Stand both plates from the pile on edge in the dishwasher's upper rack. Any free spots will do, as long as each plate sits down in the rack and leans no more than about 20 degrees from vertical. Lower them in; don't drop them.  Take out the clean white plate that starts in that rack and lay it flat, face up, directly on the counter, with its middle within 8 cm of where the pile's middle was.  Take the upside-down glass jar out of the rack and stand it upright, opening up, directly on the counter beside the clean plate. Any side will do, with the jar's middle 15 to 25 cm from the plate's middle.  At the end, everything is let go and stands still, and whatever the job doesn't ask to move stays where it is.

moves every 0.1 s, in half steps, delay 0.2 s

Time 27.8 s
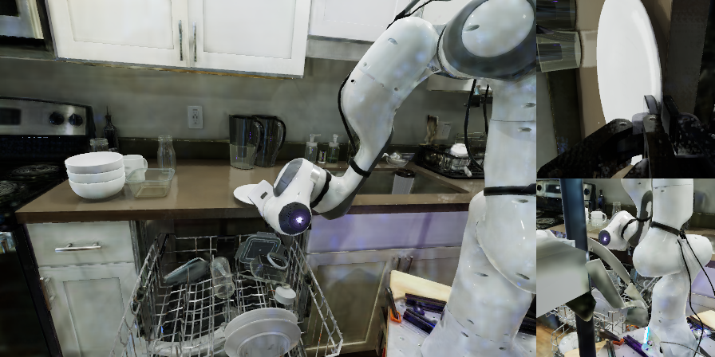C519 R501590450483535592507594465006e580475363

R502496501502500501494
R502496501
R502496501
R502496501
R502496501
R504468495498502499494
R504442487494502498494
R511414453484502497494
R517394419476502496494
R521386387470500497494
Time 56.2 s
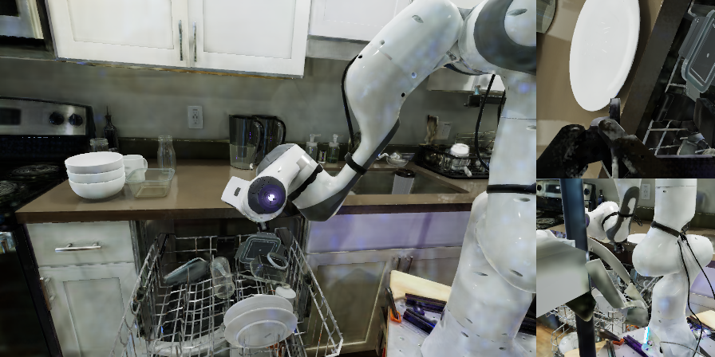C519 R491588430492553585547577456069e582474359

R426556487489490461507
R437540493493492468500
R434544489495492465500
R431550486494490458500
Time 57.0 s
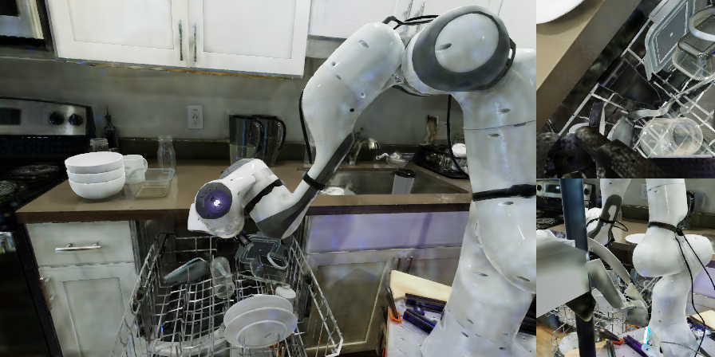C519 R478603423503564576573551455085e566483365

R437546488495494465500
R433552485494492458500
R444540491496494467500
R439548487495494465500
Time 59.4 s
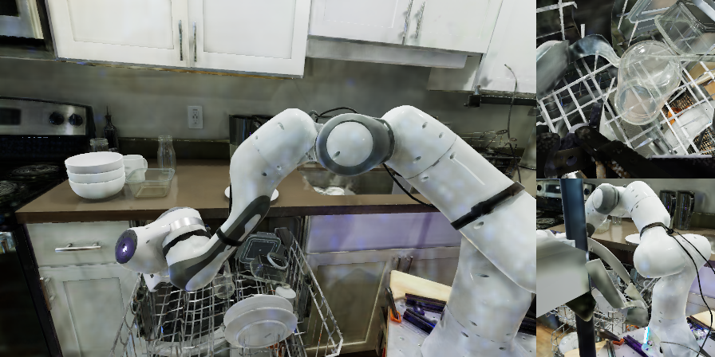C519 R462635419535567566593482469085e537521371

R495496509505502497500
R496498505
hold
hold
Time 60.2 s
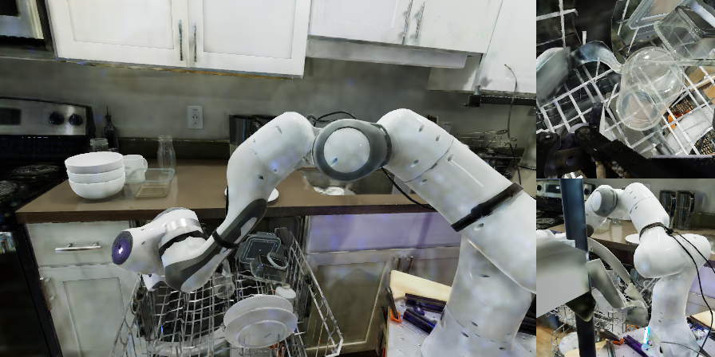C519 R462635420537565567593482467085e536523370

hold
R508516513504500501500
R516532528506500502500
R515532526506500502500
R514536528505498504500
R508536528504496508500
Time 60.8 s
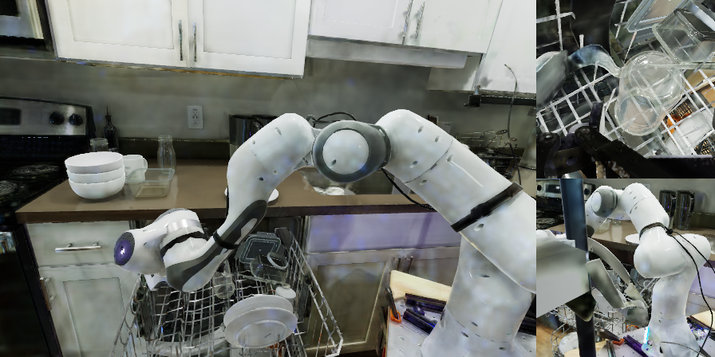C519 R463636422538563567592481466085e536524371

R501528523504496508500
R503526524504496508500
R503526522502496507500
R502526521501496509500
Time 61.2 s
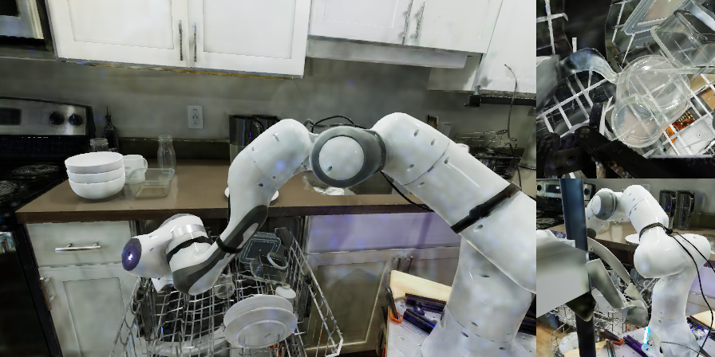C519 R466640426539562568592481465085e535526371

R501522517501496509500
R501522517501496509500
R501522515499496508500
R503524516499496508500
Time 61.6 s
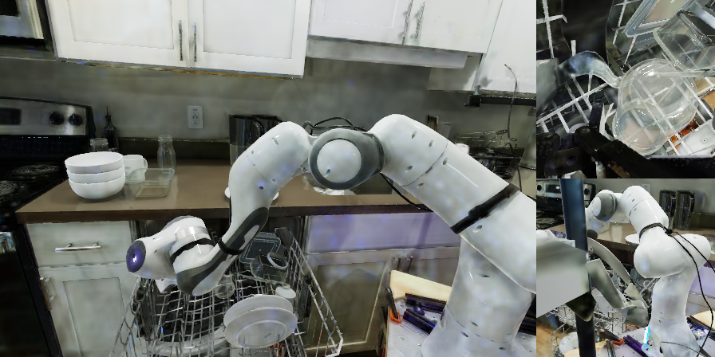C519 R467642428539562569592481465085e535527372

R505524518500496506500
R505524516500496506500
R502520513500496506500
R499516508499496508500
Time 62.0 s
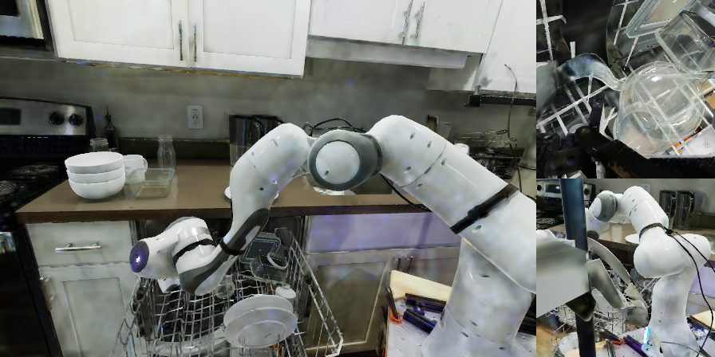C519 R467643430539562569592481465085e535528373

R498512506499496508500
R496512505499496508500
R497510503499496508500
R497510503500496506500
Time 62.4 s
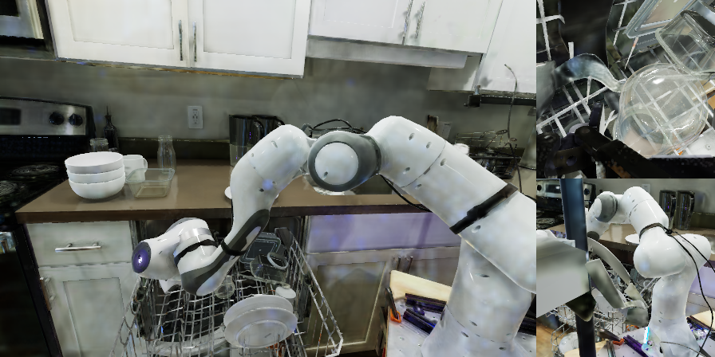C519 R468644431539562569592481465085e535528373

R501510503500496506500
R503506499
R503500497
R502496494
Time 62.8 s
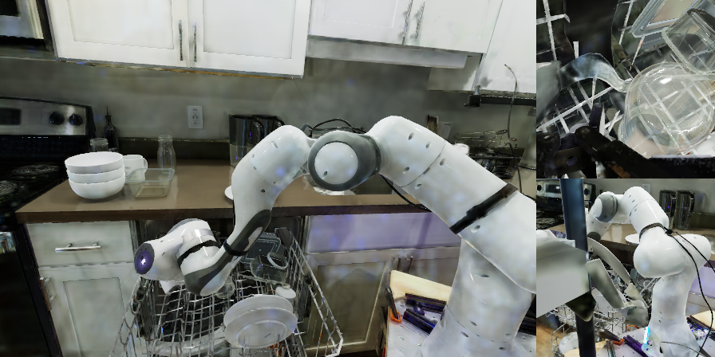C519 R467646432536562570593484467085e535528374

R499492496
R501492498
R501494498
hold
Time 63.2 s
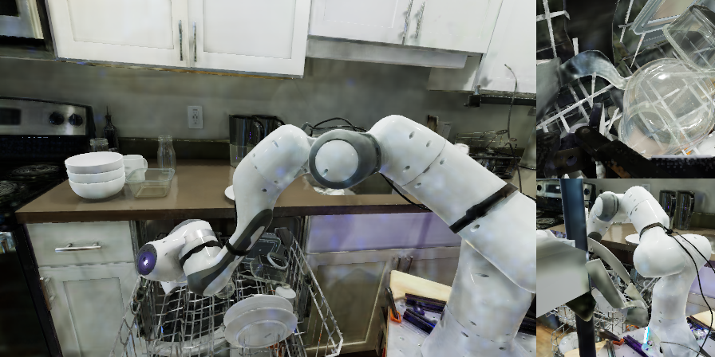C519 R467646431535563569593485467085e536527374

hold
hold
hold
R499502502500502500460
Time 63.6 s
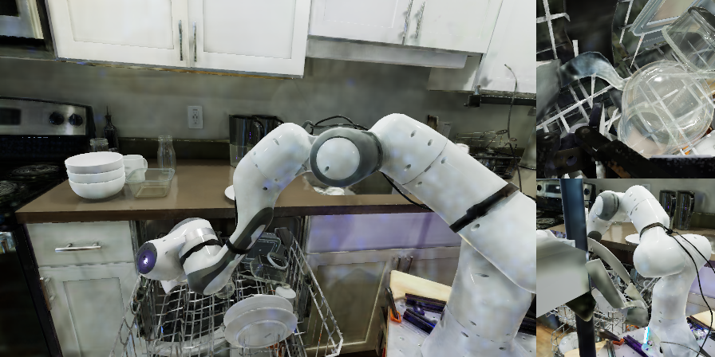C519 R467645431535563569593485467085e536527374

R499502502500502500460
R499502502500502500460
R500502500500500500460
R498502499500500500460
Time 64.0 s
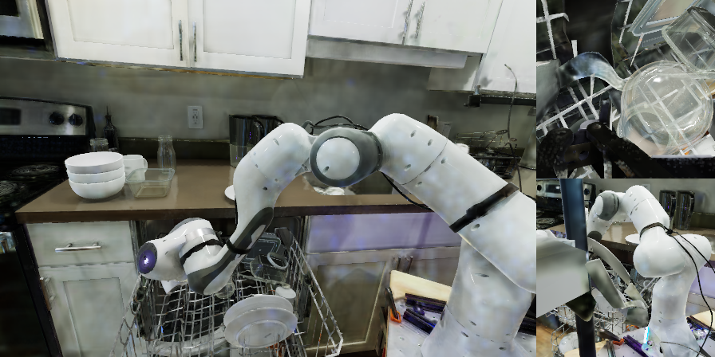C519 R468645432535563569593485467069e536527374

R498502499500500500460
R498502499500500500460
R498502499500500500460
hold
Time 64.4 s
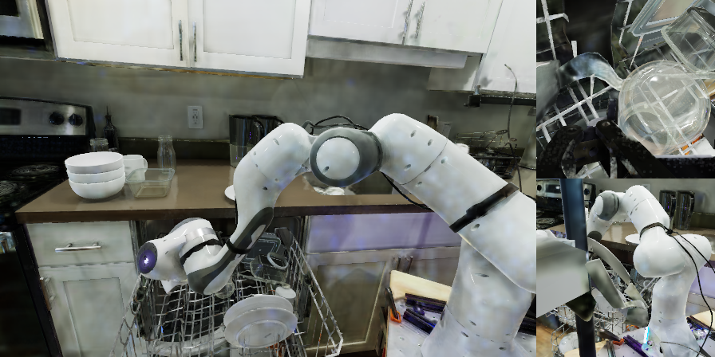C519 R468645432535563569593485467063e536526375

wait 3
R496476499
R494452498
R491414495498502499490
R487380494497502501490
R488348490493502502490
R489328488490502505490
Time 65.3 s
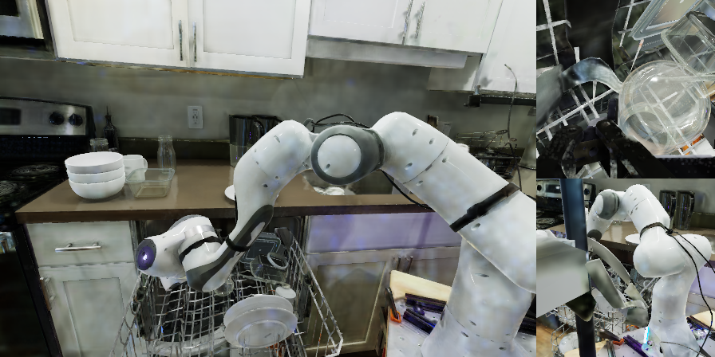C519 R467642432535563569593485466063e537524374

R501318484484504512490
R514318481477506518490
R535332477470508522490
R552350475464510526490
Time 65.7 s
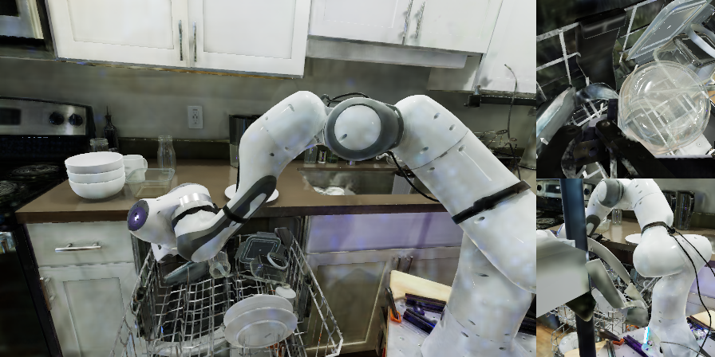C519 R463620430534568565592488464063e542512374

R565366475462512528490
R570376472461512530490
R572386477461510531490
R574392479462510532490
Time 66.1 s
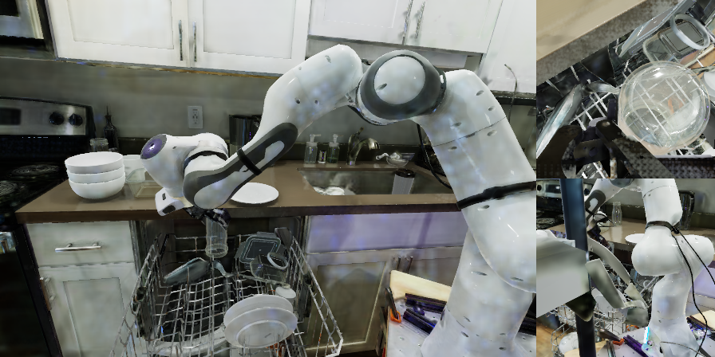C519 R466599428527583549591495458063e556494375

R580404492462510532490
R584412502462512532490
R587428515464512533490
R590440527466512533490
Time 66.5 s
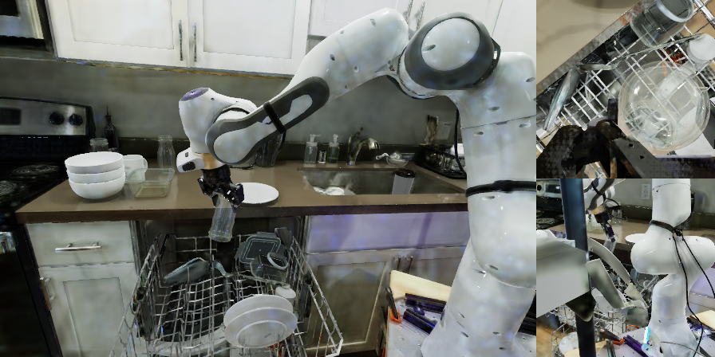C519 R474584426515595528587501451063e572481373

R569460520478506524490
R567470526478506524490
R566476530475506526490
R556478528478506522490
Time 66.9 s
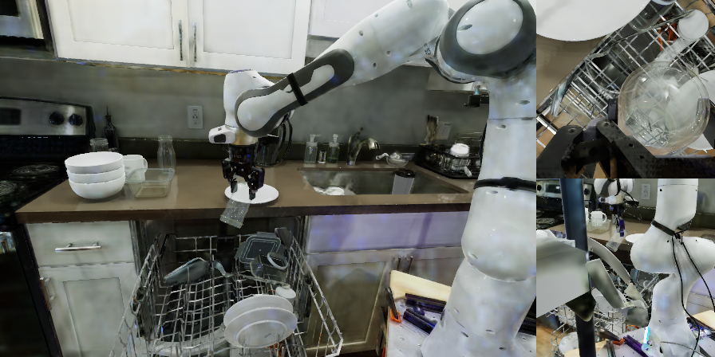C519 R486576432501600509582504443063e585474369

R564474542478508524490
R566472544476508528490
R555472537479506525490
R562470541479508527490
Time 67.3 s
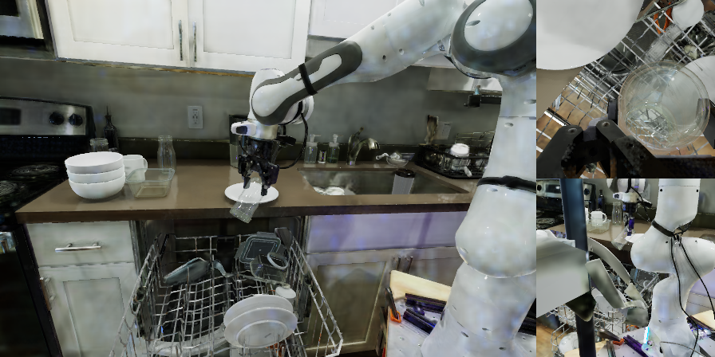C519 R495574438490599495578505438063e590473368

R564470542476508528490
R557472531478506524490
R562472535476506524490
R562470537475506526490
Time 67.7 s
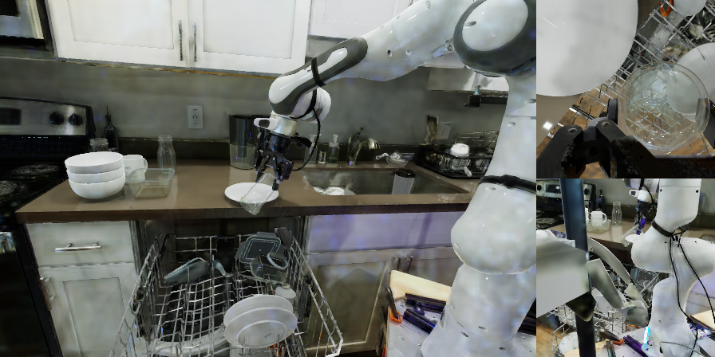C519 R502573445478597487574507433063e593472368

R558470535475504526490
R559470546475504526490
R557472552475504526490
R554476561475504526490
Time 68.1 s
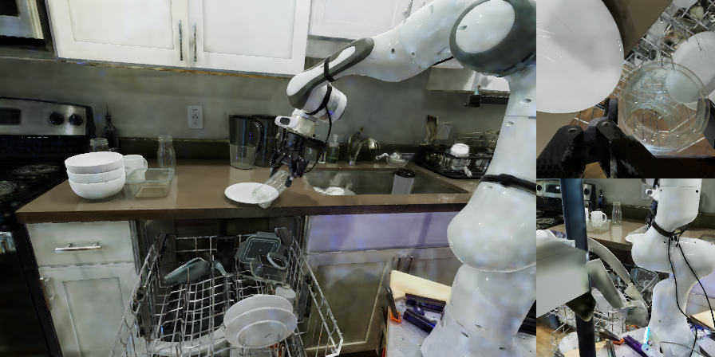C519 R513572451468592477569506428063e596472371

R533480548481502521490
R532484552483502522490
R530484556481500521490
R541484563479502525490
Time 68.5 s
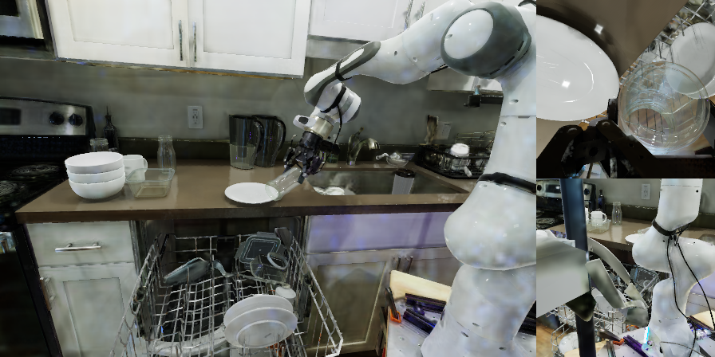C519 R524571460458585470564504423063e598474377

R531482554483500520490
R536486560485500520490
R536486564484500522490
R543486570482502524490
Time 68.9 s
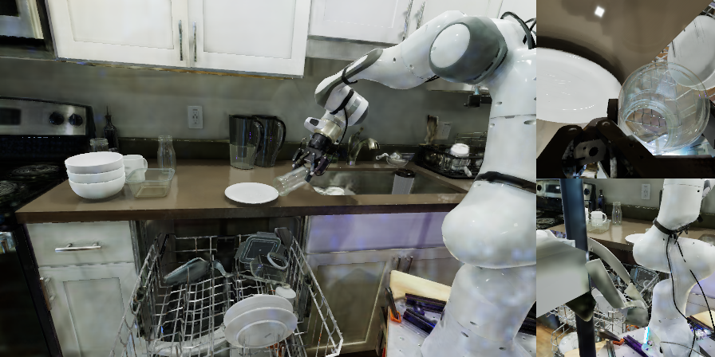C519 R531572468451579464561502421063e600477384

R532484558485500520490
R535494562485500520490
R534500563485500520490
R539504567484500522490
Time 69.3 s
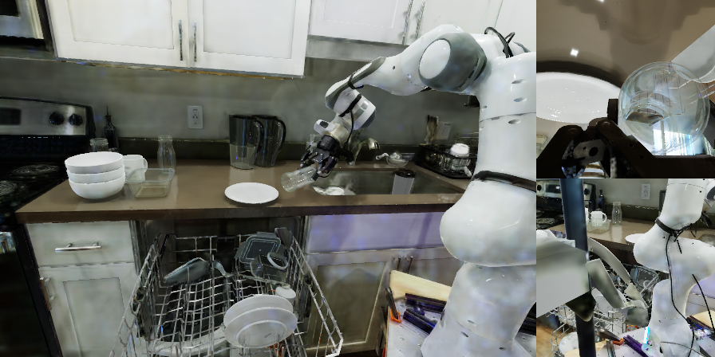C519 R539573476445573460558500419063e602482393

R529524553488500519490
R515536538493498517490
R500538521496496513490
R490530512498494512490
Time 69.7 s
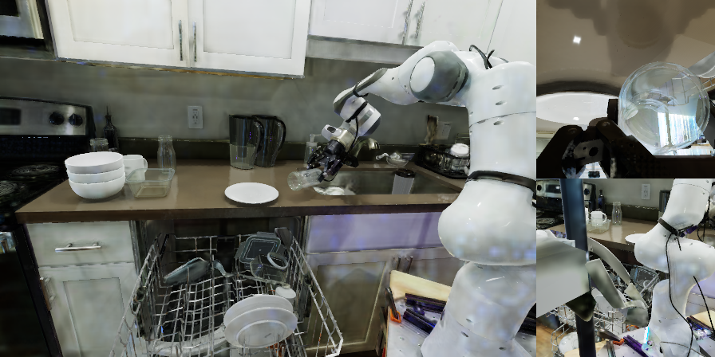C519 R545577483440568458556498417063e604487401

R489520509499494510490
R490512512501496509490
R490506512504498508490
R490498512504498508490
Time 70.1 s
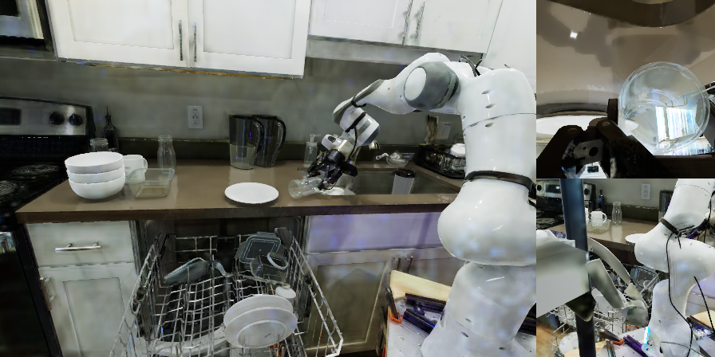C519 R545585483439565455557497418063e604491405

R489498513504498508490
R490500512504498508490
R489504513504498508490
R489508513504498508490
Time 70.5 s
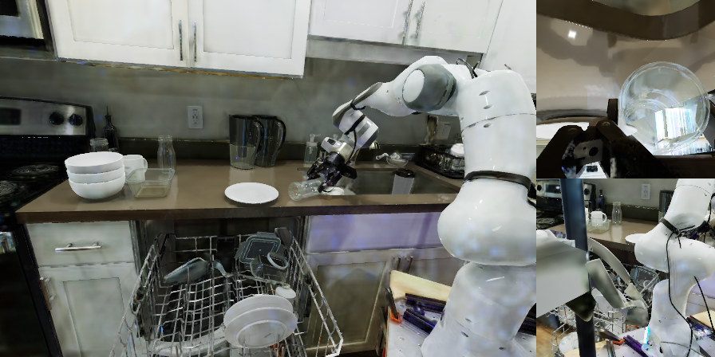C519 R545587483439565455557497418063e604492406

R489506513504498506490
R492506512504498506490
R492506512504498506490
R492506512504498506490
R492506512504500506490
R492506512504500506490
R493506510
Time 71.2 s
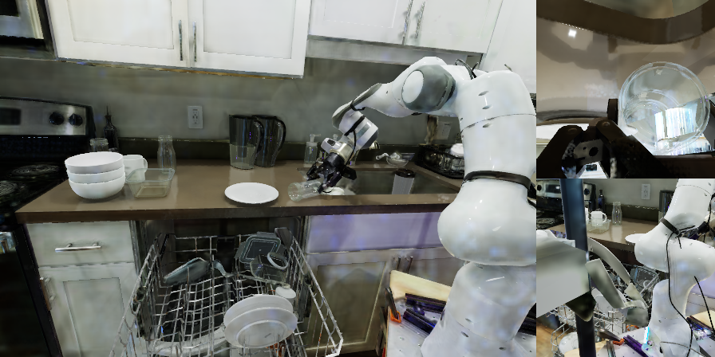C519 R545588483438565455558498418063e604493407

R496506507
R498506506
R499506502
R502506501
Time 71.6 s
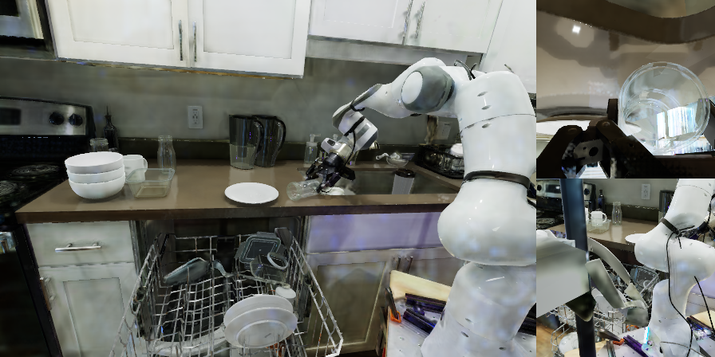C519 R544588485437564456557500418063e604493407

R503506499
R503506499
R503506499499498497522
R503506499499498497522
R503506499499498497522
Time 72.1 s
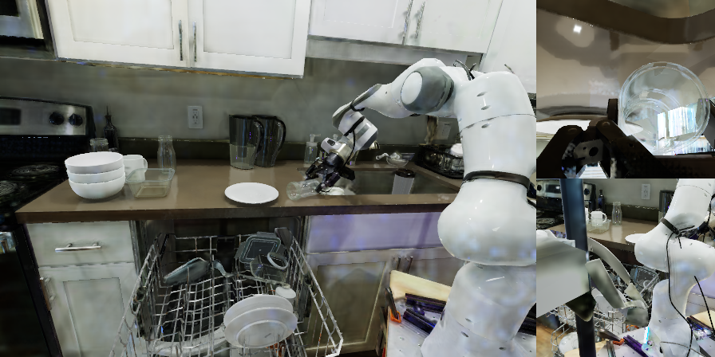C519 R544588485437564456557501418063e604493407

R503502497499498497516
R503494499501500498507
R503488499
R503488499
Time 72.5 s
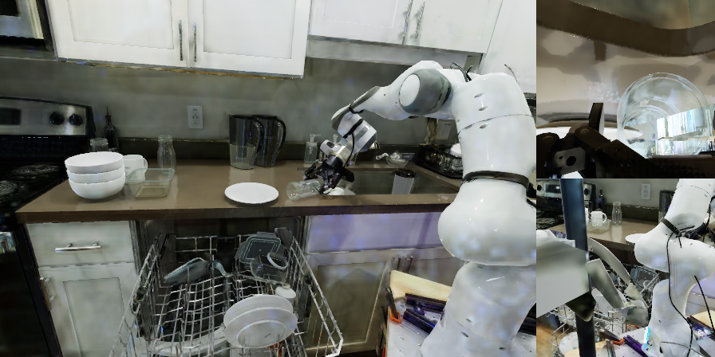C519 R544590485437564456558500418085e603494408

R504490495
R504492493
R502494492
R503496490
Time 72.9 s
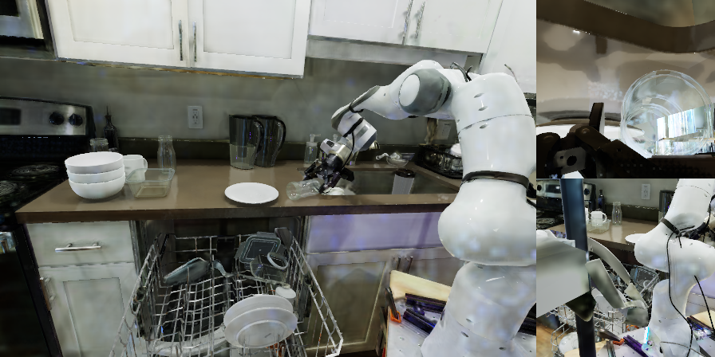C519 R544589486437564456558501418085e603494408

R503500490
R500500487506500487500
R494500486515500473500
R487498488524502464500
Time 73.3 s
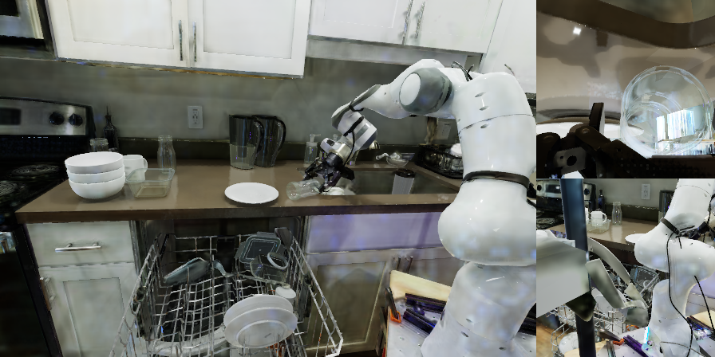C519 R544589485438565456558501419085e602493406

R481492486530502459500
R485492482530502457500
R489494482530502457500
R495498484530504459500
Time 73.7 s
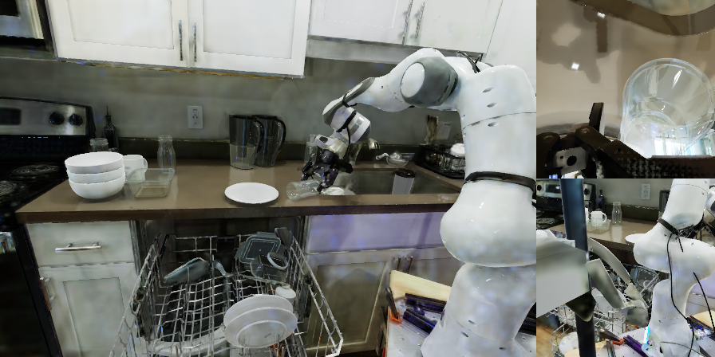C519 R542588485453581465559499419085e599487400

R497500484532504460500
R496504486532504460500
R494504486530504459500
R492504487529502461500
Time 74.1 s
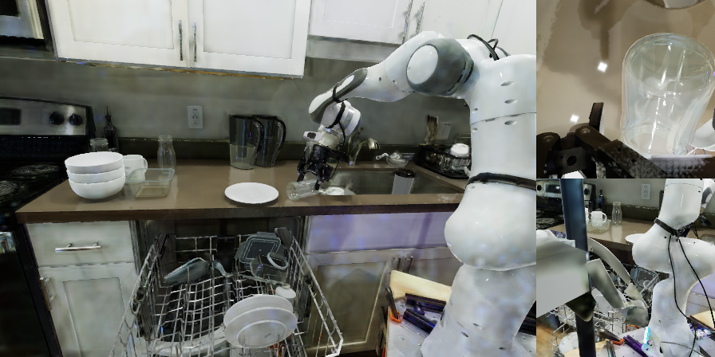C519 R540587483473594480559499419085e594481391

R491504489531502462500
R492506491531502462500
R492506491531504462500
R490506491531504462500
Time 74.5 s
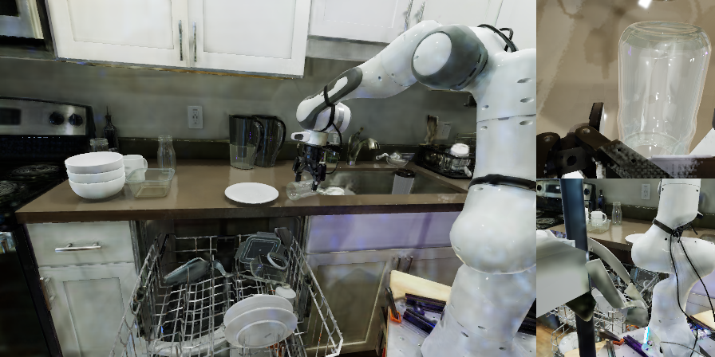C519 R539587482492599493559499419085e592479385

R490506493531504462500
R487508494531502462500
R487508494531502462500
R487510494531502462500
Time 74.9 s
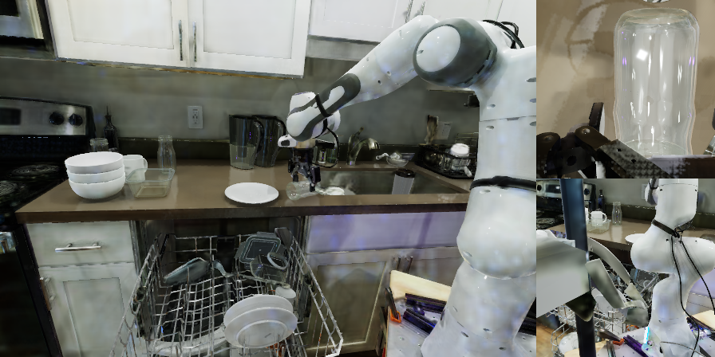C519 R538587480515599509558498419085e588478381

R489510494529502461500
R492510498519504473500
R495512503509504484500
R501510509502504492500
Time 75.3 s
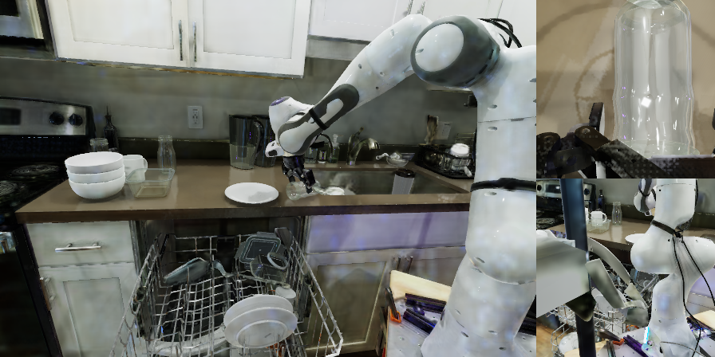C519 R535587478533591525559500419085e585478378

R505508512501504496500
R503506511
R498506508
R494506506
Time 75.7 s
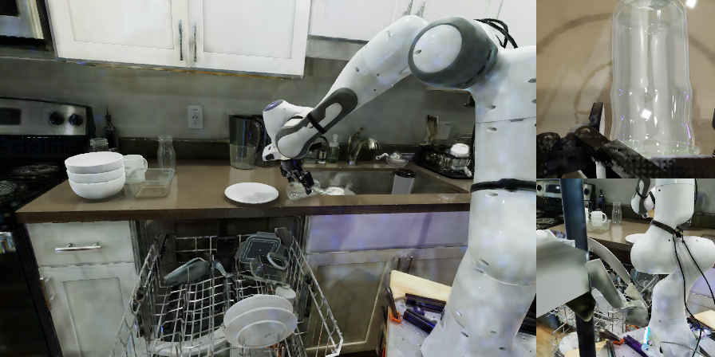C519 R536588478537589527558501419085e583478378

R494506506
R492504504
R495502503
hold
